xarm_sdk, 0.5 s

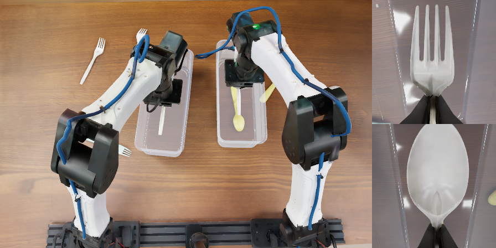R 402 -133 85, 0 0 -100, -5 -100 0, 5. L 350 80 95, 4 -1 -100, -12 -99 1, 7. Camera 22 28 908, 31 -1 -95, -2 -100 0
right.set_servo_cartesian([402.3, -133.4, 84.6, -179.9, 0.0, -2.7])
right.set_gripper_position(44)
left.set_servo_cartesian([350.3, 80.2, 95.1, 179.7, -2.2, -7.1])
left.set_gripper_position(61)

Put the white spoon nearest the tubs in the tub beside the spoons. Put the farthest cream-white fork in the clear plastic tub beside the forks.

right.set_servo_cartesian([392.1, -137.6, 30.7, -180.2, 1.1, -2.2])
right.set_gripper_position(0)
left.set_servo_cartesian([336.4, 81.0, 23.3, 180.9, 1.4, -6.8])
left.set_gripper_position(0)
